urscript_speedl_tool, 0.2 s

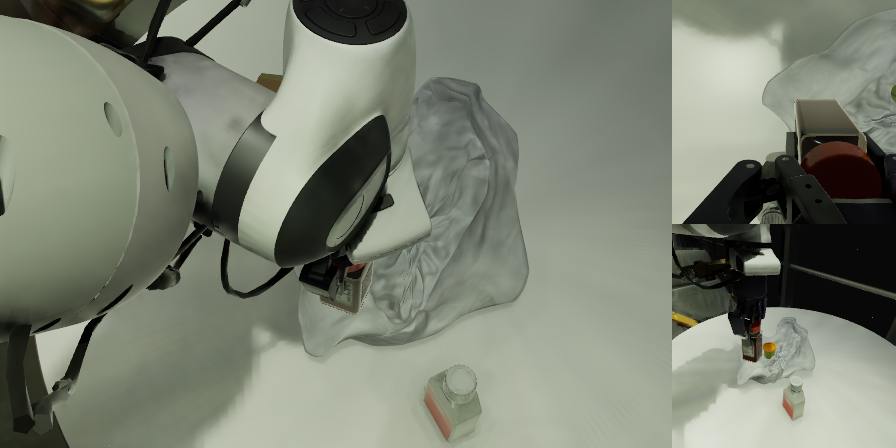R 7 733 369, 0 100 1, 38 -1 92, 43. Camera 907, 0 87 49, 100 0 0

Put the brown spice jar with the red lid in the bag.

speedl(in_tool([-0.049, 0.117, 0.021, 0.00, 0.00, 0.26]), a=5)
rq_move(246)
